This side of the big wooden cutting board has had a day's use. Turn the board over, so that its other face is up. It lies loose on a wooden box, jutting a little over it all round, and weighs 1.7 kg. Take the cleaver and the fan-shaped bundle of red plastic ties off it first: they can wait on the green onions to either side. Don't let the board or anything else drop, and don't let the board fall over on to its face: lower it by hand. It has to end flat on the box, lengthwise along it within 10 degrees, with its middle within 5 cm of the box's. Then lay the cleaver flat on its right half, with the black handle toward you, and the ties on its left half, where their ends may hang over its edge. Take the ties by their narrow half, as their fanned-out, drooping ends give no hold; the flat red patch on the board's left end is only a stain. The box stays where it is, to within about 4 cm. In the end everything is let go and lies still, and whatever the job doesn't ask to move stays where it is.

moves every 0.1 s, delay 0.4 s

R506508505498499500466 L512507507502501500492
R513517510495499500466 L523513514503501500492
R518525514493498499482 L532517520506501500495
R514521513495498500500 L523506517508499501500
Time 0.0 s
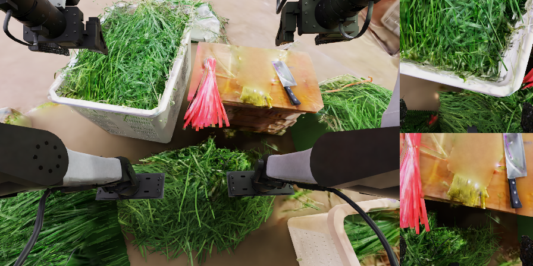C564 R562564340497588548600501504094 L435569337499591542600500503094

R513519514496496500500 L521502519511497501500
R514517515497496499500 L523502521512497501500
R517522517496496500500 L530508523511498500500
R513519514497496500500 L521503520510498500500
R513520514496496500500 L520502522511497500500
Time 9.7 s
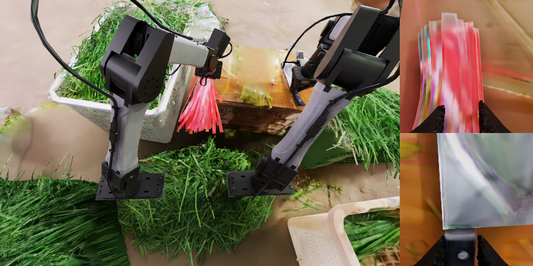C564 R604634363497600502600503496026 L513632389505578563599504487025

R519464494505510494490 L495419514514498495490
R515465496505508494490 L497424513513498495490
R514465498505507494490 L497427513514498495490
R518464495505510493490 L495420512514498494490
R515464496505508493490 L496426511513499495490
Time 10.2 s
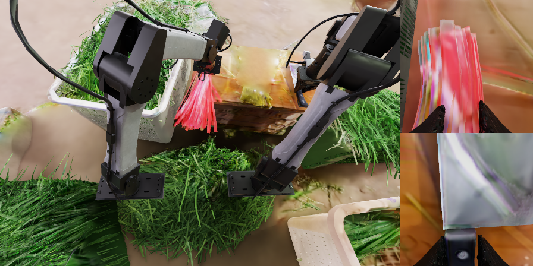C564 R607633362498600502599502487026 L512627389504579561599504487025

R514464497506507494490 L497430512513499495490
R520464493505510493490 L490422513514497495490
R517465495505509493490 L491426511514497495490
R515466496505507493490 L493428511514497495490
R519465493505510493490 L488420511514497495490
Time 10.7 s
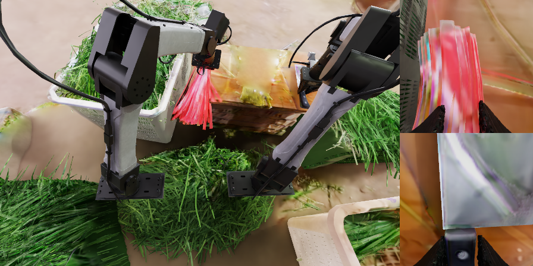C564 R610633360499600502598501479026 L511621389504579561599504488025

R516465495505509493490 L491424511514497495490
R515466496505508493490 L492428511514497495490
R518466494505509493490 L489424510514497495490
R515466496505507493490 L492429508514498495490
R521465492505512493490 L482421510514496495490
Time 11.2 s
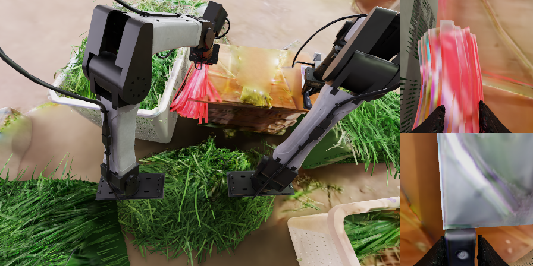C564 R613632358501600502596500472026 L508616390503580560599504489025

R519465493505510493490 L484425510514496495490
R516465496505508493490 L488429510515496495490
R520464494505510492490 L483425509514495496490
R517464496505509492490 L486430507514496496490
R523463492505512491490 L479423509514495496490
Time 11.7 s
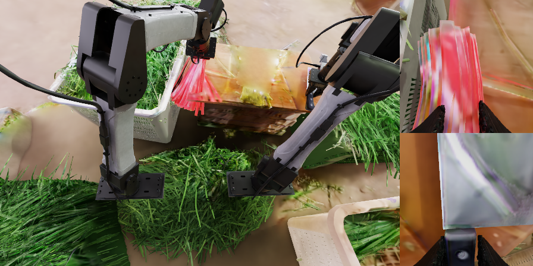C564 R617632356502600502593499464026 L504611391502580560600504491025

R520463494505510491490 L482429507514495496490
R526463492505513491490 L474425509514495496490
R522463495505510491490 L480430507514496496490
R528463492505513491490 L472426509515495497490
R523464495505511491490 L479429507515496497490
